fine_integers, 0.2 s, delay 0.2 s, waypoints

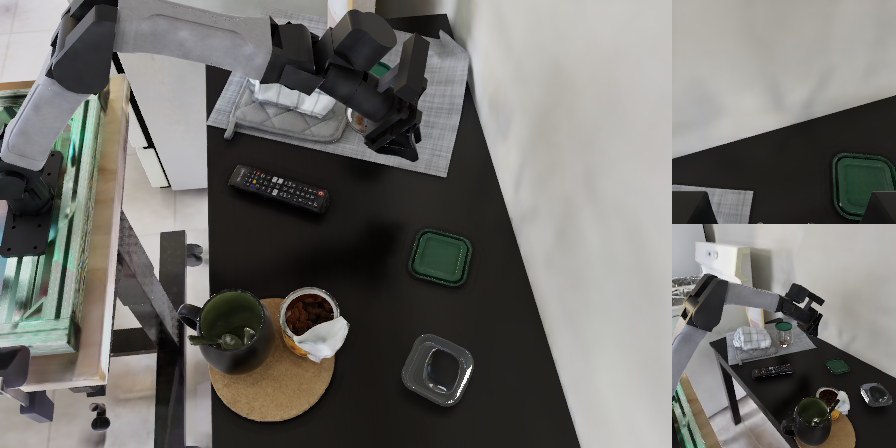R 611 -16 129, 80 -22 -56, -27 -96 -2, 33. Camera 448 -585 880, 4 51 -86, 100 -8 0
61131,-1562,12949,26532,-3847,14120,3260

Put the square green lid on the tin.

63877,-5730,9685,26541,-4204,13563,3190
